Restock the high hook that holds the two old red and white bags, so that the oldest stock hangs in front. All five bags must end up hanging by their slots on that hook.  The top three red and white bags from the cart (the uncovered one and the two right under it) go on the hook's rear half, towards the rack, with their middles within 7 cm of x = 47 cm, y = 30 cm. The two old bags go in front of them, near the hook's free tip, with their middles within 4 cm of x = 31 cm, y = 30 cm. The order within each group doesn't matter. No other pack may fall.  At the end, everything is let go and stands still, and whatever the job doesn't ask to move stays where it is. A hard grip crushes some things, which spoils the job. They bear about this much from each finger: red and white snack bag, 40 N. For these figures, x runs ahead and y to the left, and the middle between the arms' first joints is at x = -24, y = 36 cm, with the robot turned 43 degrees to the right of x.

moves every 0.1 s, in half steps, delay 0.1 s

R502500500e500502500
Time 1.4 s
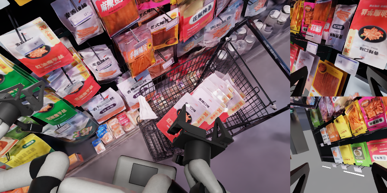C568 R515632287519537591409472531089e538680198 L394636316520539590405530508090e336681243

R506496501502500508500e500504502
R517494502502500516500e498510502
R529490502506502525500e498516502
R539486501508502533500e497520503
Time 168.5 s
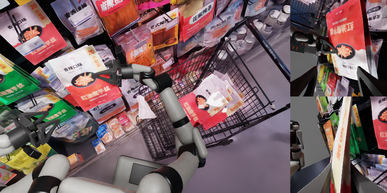C568 R427670338404476489481532593023e514697265 L400662297555551566418521553060e341695230

L509500484500506500500e502506508
L508498488e502506510
L503498497
L503498497
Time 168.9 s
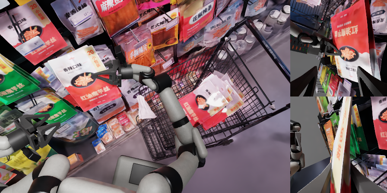C568 R427670338404476489481532593023e514697265 L401662294558552563420524555060e342695230

L503498497
L503498497
L503498497
L503498497
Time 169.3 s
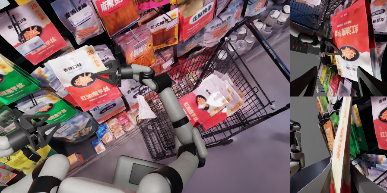C568 R427670338404476489481532593023e514697265 L401662294558552563420524555060e342695230

L502498498
hold
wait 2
R499488531505508505500
R497480560509514510500
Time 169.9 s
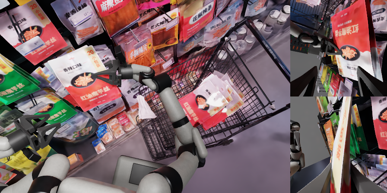C568 R426670339404475489482531593023e513697266 L401662294558551563420523555060e342695230

R499480548506512509500
R500466537506510509500
R497454540507510511500
R497438533506510509500
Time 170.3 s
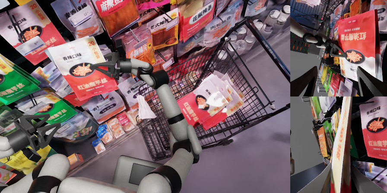C568 R426668347404471495487528595023e509698268 L401662294558551563420523555060e342695230

R497432513503504505500
R510444490501484504500
R521462477498470502500
R507480470494472501500
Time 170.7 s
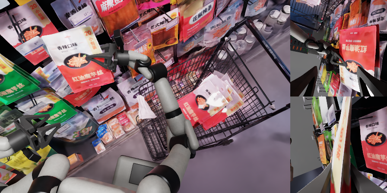C568 R425658350406467496486526596023e506694272 L401662294558551563420523555060e342695230

R486488466494478499500
R458492460494486499500
R439490459494494499500
R448490469e477524499
